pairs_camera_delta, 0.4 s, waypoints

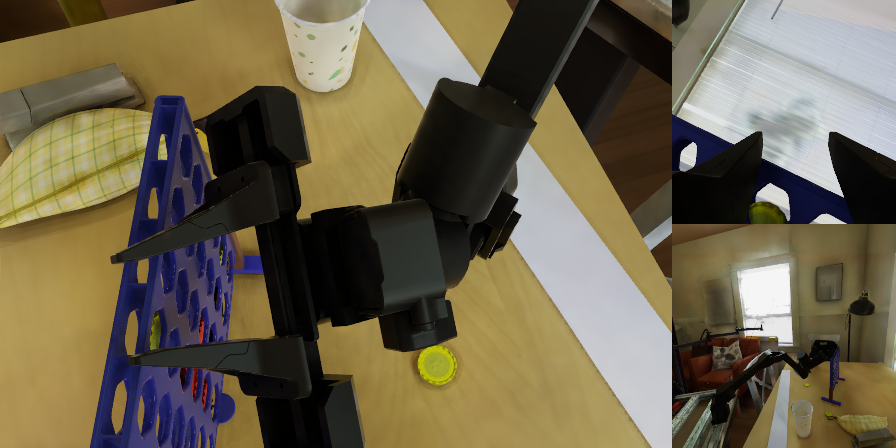R -84 36 290, -76 12 -63, -19 -98 5, 41. Camera 532, 0 -46 -89

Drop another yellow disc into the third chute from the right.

position x=+27 y=-21 z=-11 rotation rx=+6.3 ry=+12.7 rz=-14.0 grip=-5
